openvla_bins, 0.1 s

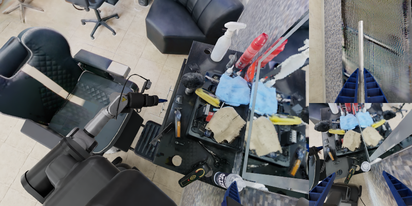R 225 214 363, 32 -20 93, 86 47 -20, 102. L 61 -9 971, 88 2 48, 47 -14 -87, 10. Camera 985, 0 -34 -94

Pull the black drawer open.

128 128 128 128 128 128 255 124 127 128 128 128 128 0
